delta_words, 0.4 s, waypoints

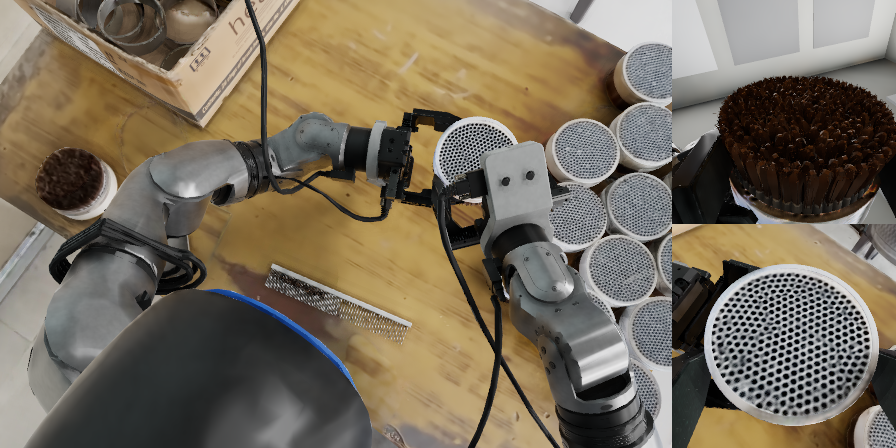R 147 544 172, -15 56 82, 97 -9 23, 82. L 140 565 188, 97 -15 -20, 19 -9 98, 70. Camera 700, 0 98 21, 100 0 0

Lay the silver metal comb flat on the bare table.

R left 35 down 57 near 89 ccw 24 tipleft 4 L left 19 away 20 tipnear 22 ccw 6 close 41
